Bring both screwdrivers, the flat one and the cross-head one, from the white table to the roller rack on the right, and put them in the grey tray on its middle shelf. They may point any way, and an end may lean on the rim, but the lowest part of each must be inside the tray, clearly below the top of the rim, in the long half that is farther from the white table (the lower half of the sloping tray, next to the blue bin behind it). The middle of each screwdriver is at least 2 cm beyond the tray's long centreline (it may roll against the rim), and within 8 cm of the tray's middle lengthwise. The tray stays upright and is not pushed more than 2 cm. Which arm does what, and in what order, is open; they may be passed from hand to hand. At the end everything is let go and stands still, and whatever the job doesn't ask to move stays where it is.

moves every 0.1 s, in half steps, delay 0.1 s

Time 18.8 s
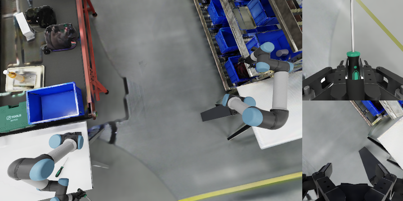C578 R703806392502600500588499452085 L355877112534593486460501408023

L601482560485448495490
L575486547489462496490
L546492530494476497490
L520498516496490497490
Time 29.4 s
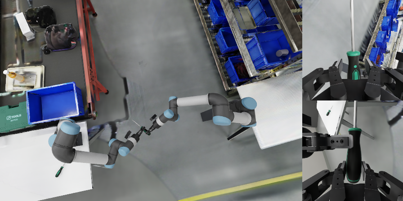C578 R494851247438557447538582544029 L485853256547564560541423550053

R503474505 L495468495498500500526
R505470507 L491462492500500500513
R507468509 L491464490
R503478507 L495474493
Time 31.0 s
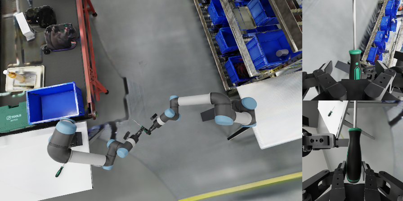C578 R495846249437557447538582544029 L484846255548564560540423550085

R468500649518514503490
R460500735528522505490
R463500812538528502490
R479500720526520500490
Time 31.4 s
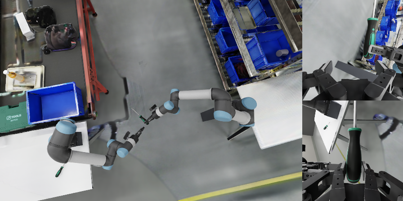C578 R488846286430562465542575551029 L484846255548564560540423550085

R499500757531522497490
R525500829538528492490
R525500790534524494490
R558498810537524488490
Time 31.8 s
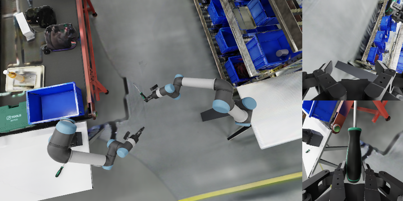C578 R491846341429570491553561559029 L484846255548564560540423550085

R609496868544528479490
R601496824538524480490
R643494817535524475490
R702492849536526466490
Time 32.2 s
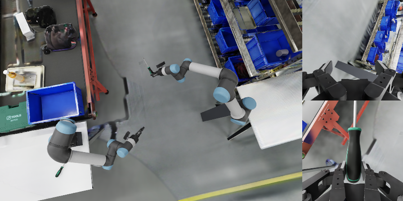C578 R507845392437576515566542562029 L484846255548564560540423550085

R683490807533524471490
R718488781528524464490
R780482787526524456490
R747484749521522461490
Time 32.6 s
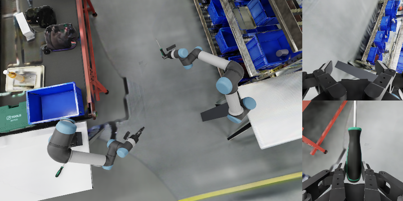C578 R543843445457582538581516556029 L484846255548564560540423550085

R765482708515518460490
R809480697510520455490
R773480669509518459490
R766480627502516462490
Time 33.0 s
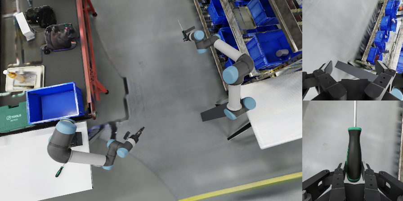C578 R597839488487585551588486545029 L484846255548564560540423550085

R788476608499516457490
R752480592498514465490
R723480559495512469490
R722480542491512470490
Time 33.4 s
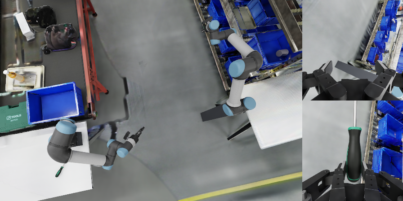C578 R644835507512585551586466537029 L484846255548564560540423550085

R771474542488514463490
R699480520490510474490
R620486508493506485490
R550494503497502493490
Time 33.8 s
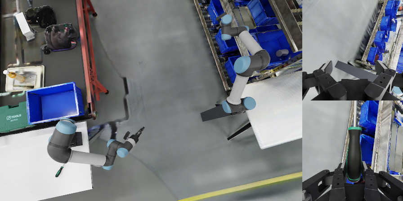C578 R685831513531584544581452533029 L484846255548564560540423550085

R512500500
hold
hold
hold
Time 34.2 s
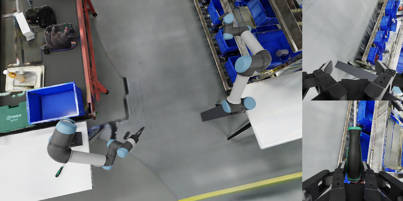C578 R686831513532584544581452533029 L484846255548564560540423550085

hold
R507502507
R528508527498504502490
R560518555493508505490
R594530581490510510490
R624540594489512514490
R651548599489516516490
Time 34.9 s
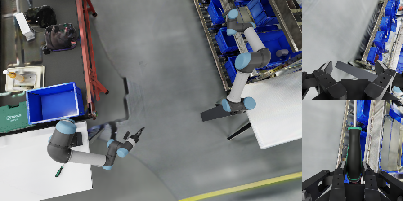C578 R701834525530587538585458531029 L484846255548564560540423550085

R676556597487518518490
R692562588489518518490
R701566571488518520490
R700564553490520521490
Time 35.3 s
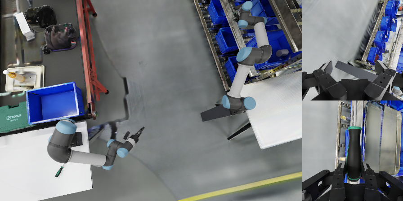C578 R735843541523593529593470523029 L484846255548564560540423550085

R693562533492518521490
R674562518495516519490
R647556505495514515490
R610546499496512511490
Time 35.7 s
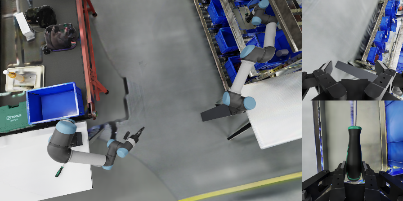C578 R765851546515596524597481514029 L484846255548564560540423550085

R568534495497506508490
R529520497
R506514499
R498512500
